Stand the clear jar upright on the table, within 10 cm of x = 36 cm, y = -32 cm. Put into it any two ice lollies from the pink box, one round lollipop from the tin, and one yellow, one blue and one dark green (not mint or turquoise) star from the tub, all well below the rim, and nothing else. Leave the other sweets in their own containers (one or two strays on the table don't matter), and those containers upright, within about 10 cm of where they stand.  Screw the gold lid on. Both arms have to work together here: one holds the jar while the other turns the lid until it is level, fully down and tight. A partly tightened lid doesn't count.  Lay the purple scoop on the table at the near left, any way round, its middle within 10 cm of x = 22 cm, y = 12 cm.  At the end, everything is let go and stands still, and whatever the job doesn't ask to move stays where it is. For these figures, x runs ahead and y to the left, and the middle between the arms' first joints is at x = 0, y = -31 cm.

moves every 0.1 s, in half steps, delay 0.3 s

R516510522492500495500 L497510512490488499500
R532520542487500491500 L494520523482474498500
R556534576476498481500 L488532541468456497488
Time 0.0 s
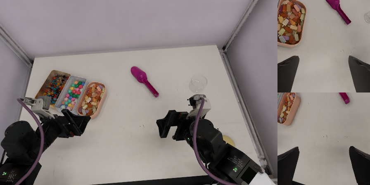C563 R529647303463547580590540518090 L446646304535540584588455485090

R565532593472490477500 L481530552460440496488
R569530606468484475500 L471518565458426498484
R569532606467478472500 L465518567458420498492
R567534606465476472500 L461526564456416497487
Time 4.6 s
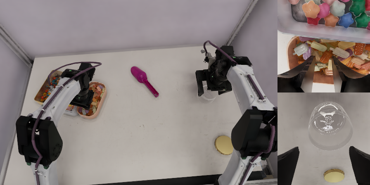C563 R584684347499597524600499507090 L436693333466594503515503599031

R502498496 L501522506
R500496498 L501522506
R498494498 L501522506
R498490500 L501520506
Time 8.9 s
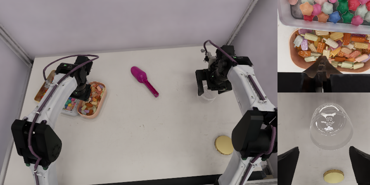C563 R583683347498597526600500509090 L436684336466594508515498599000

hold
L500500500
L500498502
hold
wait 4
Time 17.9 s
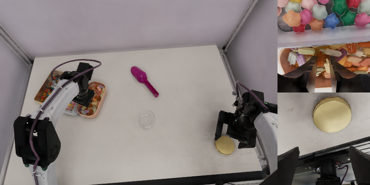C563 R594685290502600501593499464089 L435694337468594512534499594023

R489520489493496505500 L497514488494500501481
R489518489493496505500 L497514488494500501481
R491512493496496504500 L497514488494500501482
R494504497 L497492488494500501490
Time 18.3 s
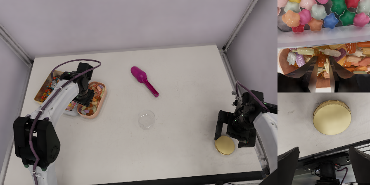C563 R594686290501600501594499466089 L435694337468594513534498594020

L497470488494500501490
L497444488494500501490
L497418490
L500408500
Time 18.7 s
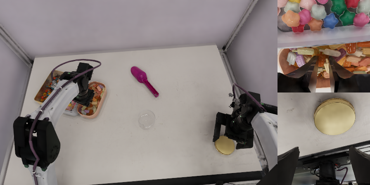C563 R593688289500600499595500467089 L435694337468594513534498594020

L500414502
L498440496
L499458494
L498470498
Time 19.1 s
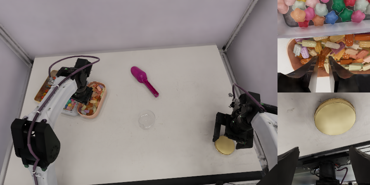C563 R593688289500600499595500468089 L435686337468594512534500594019

L500472502
L501472506
L501472508
L501476508
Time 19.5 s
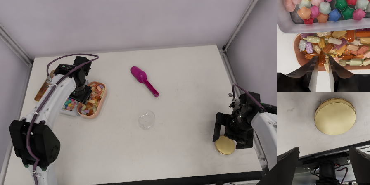C563 R593688289500600499595500468089 L435684335468594509534503594019

L500484504
L500492500
L500494500
L500496502
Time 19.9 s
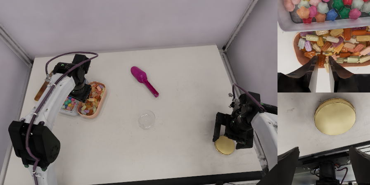C563 R593688289500600499595500468089 L435682336468594510534501594019

L500496504
L500496502
L500496502
hold
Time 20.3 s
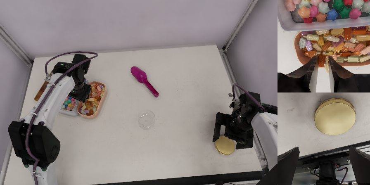C563 R593688289500600499595500468089 L435681336468594510534501594019

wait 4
L516476500502512498490
L533454495504524500490
L572454487506552501490
L605462477506574501490
L630472467508592501490
L634486468508600501490
L631498473508600501490
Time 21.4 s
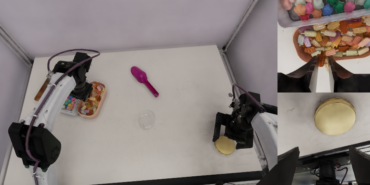C563 R593688289500600499595500468089 L440677336469594515545501589019

L631502479508602499490
L633502480508602499490
L635500478508604497490
L637496476510604497490
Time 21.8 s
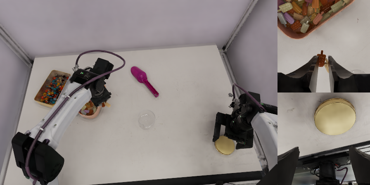C563 R593688289500600499595500468089 L463674330480593532585500553019

L639494474510606497490
L640494472510606497490
L641494474509606495490
L639498478509604495490
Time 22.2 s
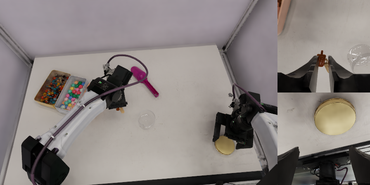C563 R593688289500600499595500468089 L480674326495592540599500513019

L640504484509600493490
L607536491507574495490
L571562495502550496490
L540558500498528496490
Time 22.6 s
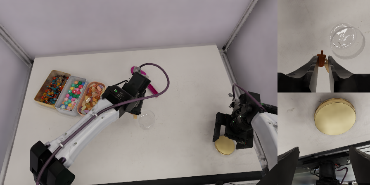C563 R593688289500600499595500468089 L499671321514590541593501464019

L524550502496516498490
L520540502496510496490
L518538502496506496490
L516536500496506496490
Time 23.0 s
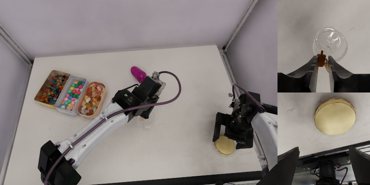C563 R593688289500600499595500468089 L509674319524589539582503442019

L514536499494504497490
L510534497494504497490
L508524499
L504512498
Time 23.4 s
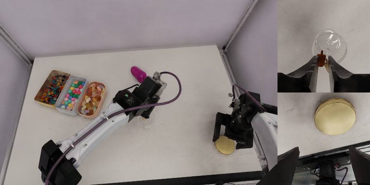C563 R593688289500600499595500468089 L510675320526588539581503441019

hold
L502496502
hold
L498498500
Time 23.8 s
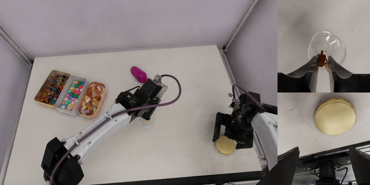C563 R593688289500600499595500468089 L511679319527589536580500440019

L496498500
L496498500
L496498500
L498498500
L496498500
L496498500
L502516498
L508534497
L508554497
L512564501
L514558503
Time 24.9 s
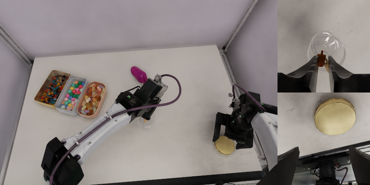C563 R593688289500600499595500468089 L511680319527589536580500440019

L516550506
L516530506
L516516506
L516506506504498498514
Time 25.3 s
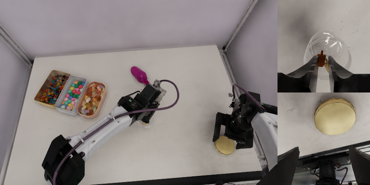C563 R593688289500600499595500468089 L510688318526590535580500440019

L514506503502498498509
L512506499502498500508
L512506499
L510506501
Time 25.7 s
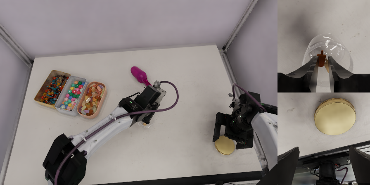C563 R593688289500600499595500468089 L511690319527589536580500440029

L506502501
L504498502
L502494504
L502494504
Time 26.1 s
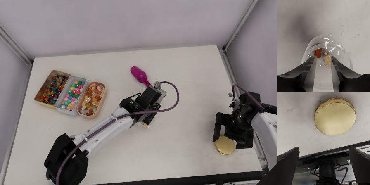C563 R593688289500600499595500468089 L512692319527589536580500440027

L502494502
L502494502
L502494502
L502494502
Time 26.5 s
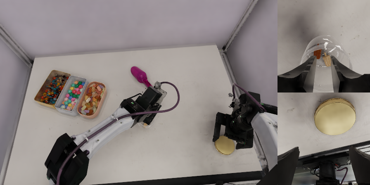C563 R593688289500600499595500468089 L512692319526589537580501441027

L502494502
L502494502
L502464502
L502432500
L477398504498488500500
L445382502496474500500
L393416503490448501500
L346442508488426501500
L317460517488410501500
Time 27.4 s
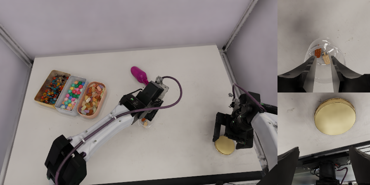C563 R593688289500600499595500468089 L514683321528588539581500442027

L307480516488402501500
L316492511488402501500
L322500506488402501500
L325498504488402501500
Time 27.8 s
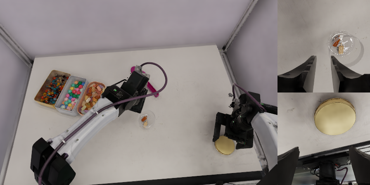C563 R593688289500600499595500468089 L495674326516589543596497471027

L325494502490402499500
L323492500490402499500
L325490496488402499500
L327490496488402501500
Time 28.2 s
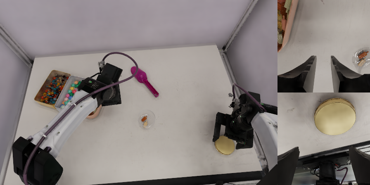C563 R593688289500600499595500468089 L470675332496591541598496518027

L331486499488402501500
L335492505488402501500
L335510499482402500500
L350544490480412500500
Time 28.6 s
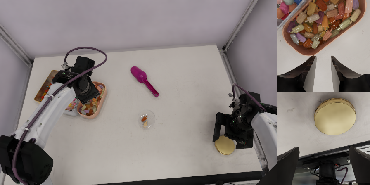C563 R593688289500600499595500468089 L443673336481593533579494562027

L367566482478420500500
L414588473480446500493
L454598475486468503493
L482586476490484503493
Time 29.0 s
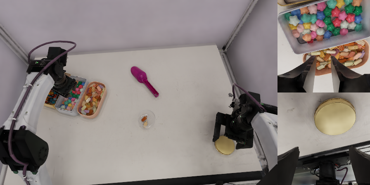C563 R593688289500600499595500468089 L416675341470594518538495592027

L492578479492492503500
L493548487496496504500
L493532487496498504500
L494524481494498503500
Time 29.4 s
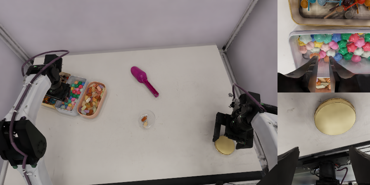C563 R593688289500600499595500468089 L411687339469595509525499597019

L492522477490498503500
L495520473490498503500
L495520471488498503500
L497518474490498503500
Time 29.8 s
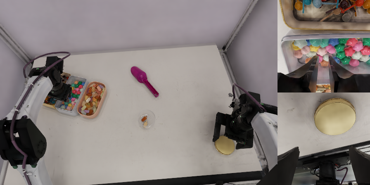C563 R593688289500600499595500468089 L411689341469594512525496597019

L496510481492498503500
L497504488494500501500
L497500492
L499500494
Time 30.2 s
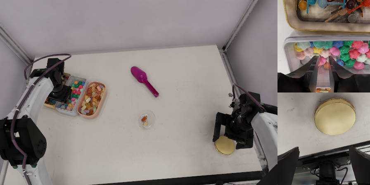C563 R593688289500600499595500468089 L411691339468594509524499597019

L500500496
hold
hold
hold
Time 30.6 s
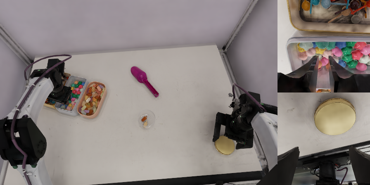C563 R593688289500600499595500468089 L410691338467594508524500597019

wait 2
L502504496
L505506490
L505516490
L503520494
L501526506506500501500
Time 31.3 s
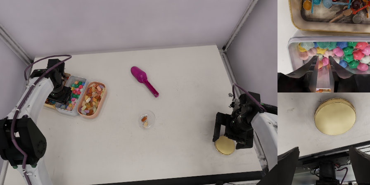C563 R593688289500600499595500468089 L410691337468594507524501597019

L501534512508500501500
L501540512508500501500
L501552508506500499500
L503552508
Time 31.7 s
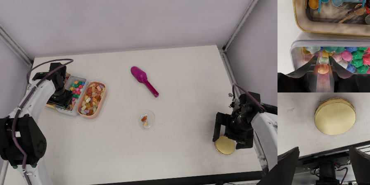C563 R593688289500600499595500468089 L410695335467594504524504597019

L505552509
L503550508502498496515
L503550508502498496515
L504550504500498496511
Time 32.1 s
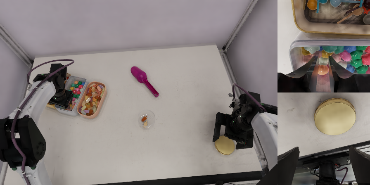C563 R593688289500600499595500468089 L410696335466594506525502597019

L500552496496498496500
L501552494496498496491
L501550494496498496491
L500550496496498496493
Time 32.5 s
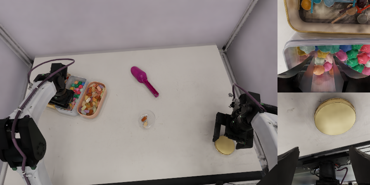C563 R593688289500600499595500468089 L411695337466594509525500597034

L502550500498498496500
L502550500498498496500
L502550500498498496500
L502550500498498496500
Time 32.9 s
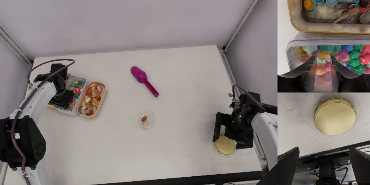C563 R593688289500600499595500468089 L411695336465593508526501597026

L502550500498498496500
L502550500498498496500
L502550500498498496500
L502550500498498496500
L502550500498498496500
L502550500498498496500
L502550500498498496500
L502550500498498496500
L500500500500500500500
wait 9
L502496504500498496500
L503490506499496494500
L503492508499496494489
L503494510501496494489
L503510508503496494492
L503520508505496494500
L503536508505496494500
L503550506503496494500
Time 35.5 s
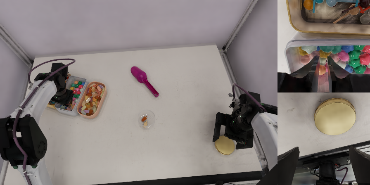C563 R593688289500600499595500468089 L411696336465594506525503597015

L504550504503496494500
L504548504503496494500
L502548504501496494508
L502546504501496494508
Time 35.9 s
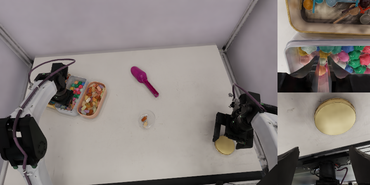C563 R593688289500600499595500468089 L411696336465593507525502597015

L502548502501496494517
L500548498499496494512
L500548496496496496508
L499548488492496495500
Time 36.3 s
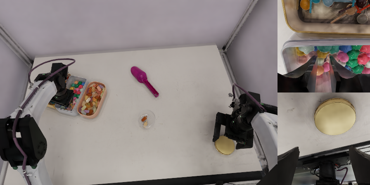C563 R593688289500600499595500468089 L411696337466594509526500597025

L497548488492496495492
L497550488492496495492
L497548488492496495493
L497538488494496495500
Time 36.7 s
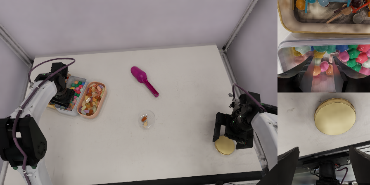C563 R593688289500600499595500468089 L411696338466593511526498597032

L499518494
L499518494
L499518494
L499518494
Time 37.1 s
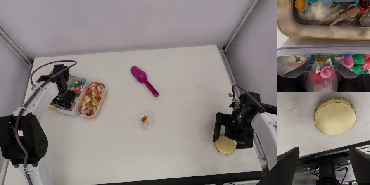C563 R593688289500600499595500468089 L411700337466594508526501597025

L499518494
L499518494
L499518494
L499518494
L499518494
L499518494
L499518494
L499520494498496496476
L499520494498496496476
L497518490496498498482
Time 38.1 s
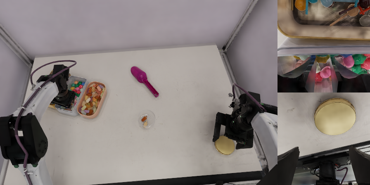C563 R593688289500600500595500468089 L411700337466594508525500597025

L499518490496498498482
L499494490496498498482
L497470490
L497440490
L497408492
L498376502
L499358506
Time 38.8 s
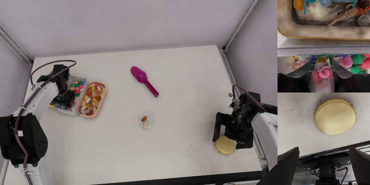C563 R593688289500600500595500468089 L411699337467594508525500597019

L500374500
L501398490
L502432484
L501450488
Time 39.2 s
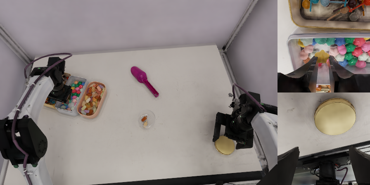C563 R593688289500600500595500468089 L411687339467594508525501597019

L500462496
L500466502
L499466506508498497490
L499466508508498497490
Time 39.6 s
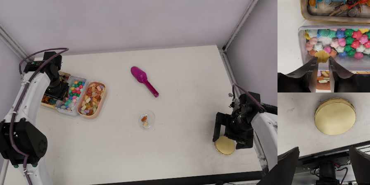C563 R593688289500600500595500468089 L411680336467594505525504597019

L499470508508498499490
L501474506506500499490
L502484502
L502488500
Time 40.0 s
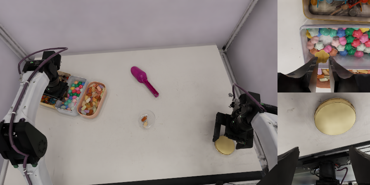C563 R593688289500600500595500468089 L411679337467594505524503597019

L502490500
L500490500
L500490502
L500490502
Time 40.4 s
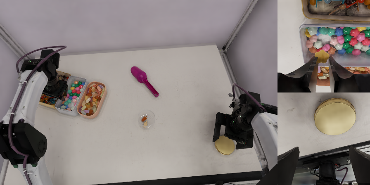C563 R593688289500600500595500468089 L411677337468595506524502597019

L500490502
L500492502
L500492500
L500492500
L500494500
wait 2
L500506500
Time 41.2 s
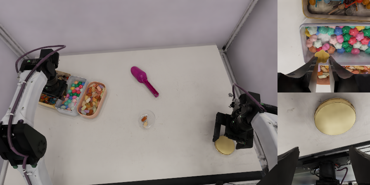C563 R593688289500600500595500468089 L411676337468594507524500597019

L500506500
L500506500
L500506498
L500506498
L500506498
L500504498
L500500500
L500500500500500500490
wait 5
L529500495500516500490
L555498490500532500490
L601498480500558500490
L639492478502580500490
L661490481504594498490
L665490483506598499490
